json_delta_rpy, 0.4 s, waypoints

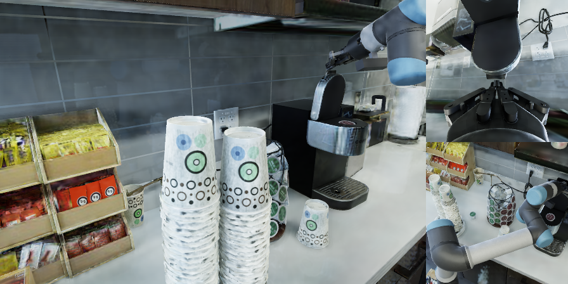R 674 -294 479, 87 -24 -42, 27 96 0, 1. Camera 147 505 503, 81 -50 -31, -53 -85 -3

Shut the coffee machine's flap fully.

{"arm": {"position": {"x": -14.2, "y": 1.1, "z": -12.3}, "rotation": {"roll": 0.2, "pitch": 0.0, "yaw": -0.1}, "grip": 0.00}}
